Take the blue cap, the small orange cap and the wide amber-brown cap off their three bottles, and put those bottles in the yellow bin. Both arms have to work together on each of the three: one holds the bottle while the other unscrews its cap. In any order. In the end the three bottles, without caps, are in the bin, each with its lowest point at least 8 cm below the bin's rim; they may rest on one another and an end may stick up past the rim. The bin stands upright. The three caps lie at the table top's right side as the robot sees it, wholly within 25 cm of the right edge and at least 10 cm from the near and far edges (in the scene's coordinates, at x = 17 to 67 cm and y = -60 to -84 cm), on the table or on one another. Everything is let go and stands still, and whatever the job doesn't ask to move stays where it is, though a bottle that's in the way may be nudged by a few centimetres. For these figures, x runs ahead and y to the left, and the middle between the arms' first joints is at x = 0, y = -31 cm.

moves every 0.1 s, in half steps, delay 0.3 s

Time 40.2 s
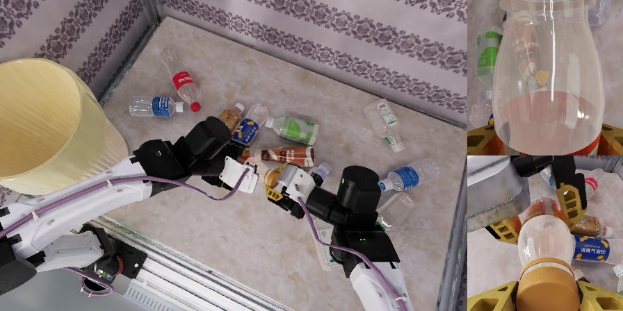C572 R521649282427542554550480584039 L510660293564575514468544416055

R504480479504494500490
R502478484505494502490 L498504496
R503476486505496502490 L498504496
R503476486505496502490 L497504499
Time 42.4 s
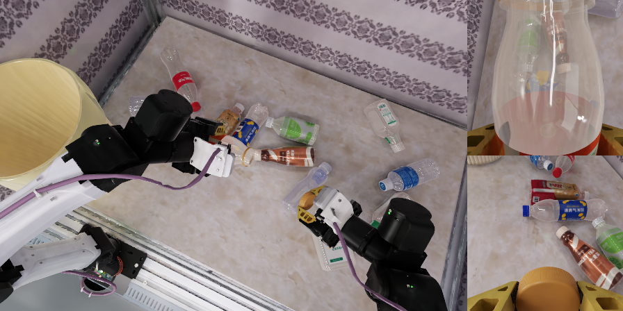C572 R540646270444553564569488571039 L494636298563573527479550416055

R596548430445566500490 L336406509513458520490
R597546427448564501490 L330412505510450518490
R597540427448564501490 L328420501507444516490
R597532427452564499490 L328438497500434509490
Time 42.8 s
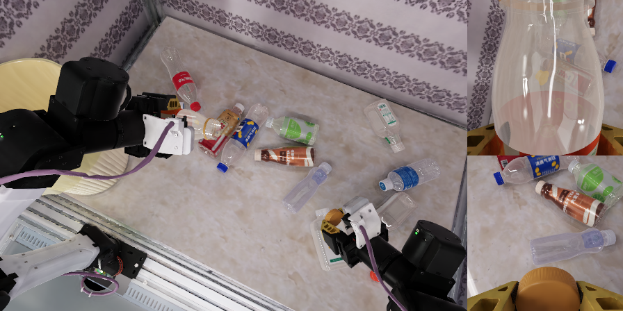C572 R554650261463567564587501548039 L474618304553573543492555417055

R596524430454564499490 L329454494493428503490
R597520431454562499490 L342484493485422491490
R598520431452562499490 L362504493479418481490
R600526430451562502490 L384526494474418470490
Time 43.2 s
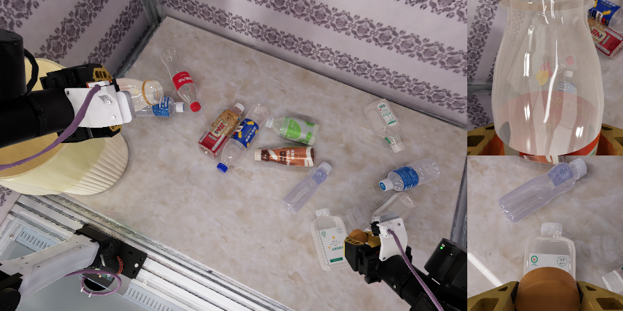C572 R569657251481581555598511518039 L449602308536571560517558421055

R599530426449562503490 L399530494477420462490
R599530422449562503490 L413538495479420457490
R599526422449562503490 L422546493479422452490
R598526420449562503490 L430564494476422450490
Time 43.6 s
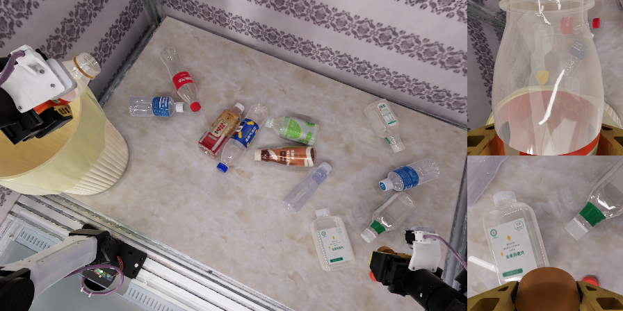C572 R585659243495591542598512486039 L426601309515574565554549432055

R598526420449560503490 L431574493473422448490
R592542420449556503490 L436588493470422447490
R586558423451554504490 L440596492469422448490
R560582439460540502490 L445618489463426455490
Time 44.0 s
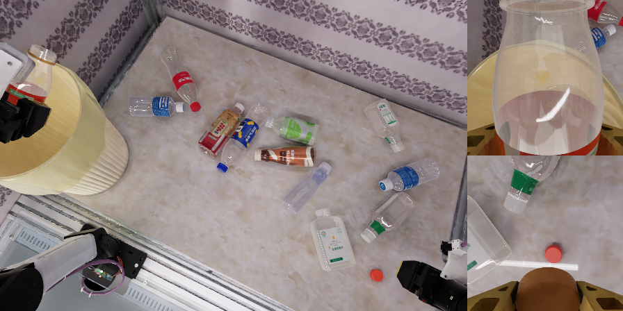C572 R601663233502597523589509455039 L411606309504578562586528458055

R542596456470528500490 L448634490461428460490
R526606474481516495490 L455654491459440470490
R516618482485510496490 L456662493459448481490
R519608488489508494490 L458666494463460495490
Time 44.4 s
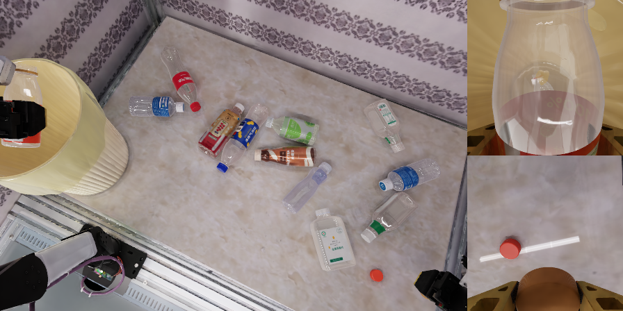C572 R612672225501600505576503435039 L401622308503588548600501492055

R524596494492506491490 L458666494465468504490
R524562496493506490490 L460652494473474512490
R522536495493506490490 L462636497478480514490
R518520492492506492490 L466612497483484516490
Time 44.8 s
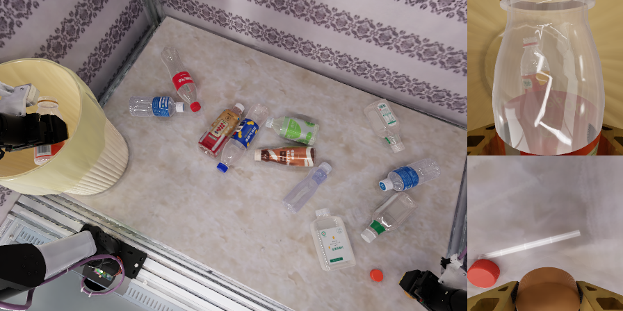C572 R612688223498600500574501432039 L398648305508596526598487517055

R510518487490506493490 L470596496486488517490
R506518484488506497490 L476564495489492516490
R504518483488506499490 L483536492493496514490
R502514484488504499490 L488518492496498511490
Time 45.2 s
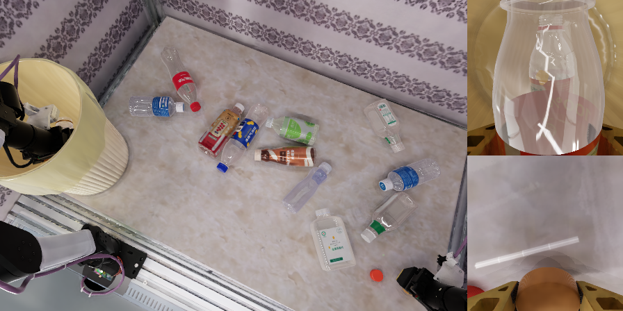C572 R614692224502600502573500432039 L394669304505599514596491528055

R500510489493502499490 L492516486493500510490
R499506494 L494516481492500508490
L496516480491500508490
L496512482492500506490
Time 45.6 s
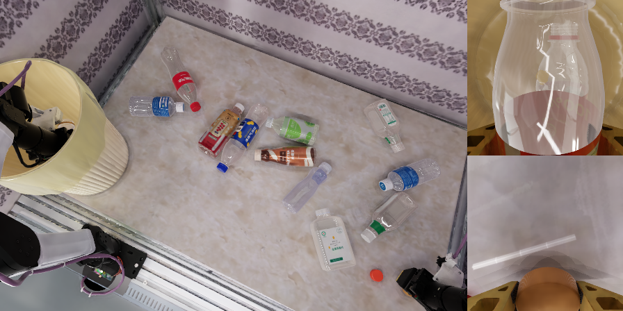C572 R615694222503600498572496430039 L392673306502599514595494530055

L497504488495500504490
L497500493
L498500496
hold
